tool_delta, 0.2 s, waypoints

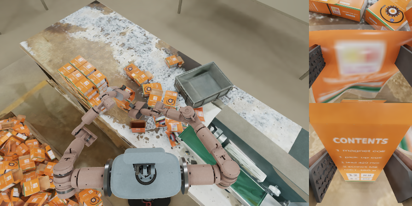R -198 1310 675, -69 56 46, 55 0 84, 46. L -197 1227 779, 37 73 58, 84 -1 -54, 77. Camera 1376, 2 88 48, 100 -2 0

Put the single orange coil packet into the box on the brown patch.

R496497503501500500499 L501502501500500501496
